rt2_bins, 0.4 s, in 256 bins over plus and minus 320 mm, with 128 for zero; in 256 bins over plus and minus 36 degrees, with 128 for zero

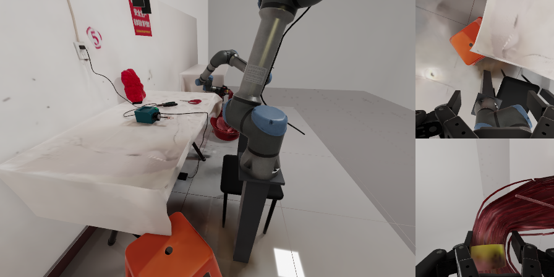R 196 -1076 622, -95 -26 -20, 24 -11 -97, 53. L 334 512 1215, 0 0 -100, 31 -95 0, 86. Camera 121 932 1159, 14 -84 -52, -99 -16 0

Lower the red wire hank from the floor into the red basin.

0 130 133 121 127 128 128 209 128 128 128 128 128 128 3
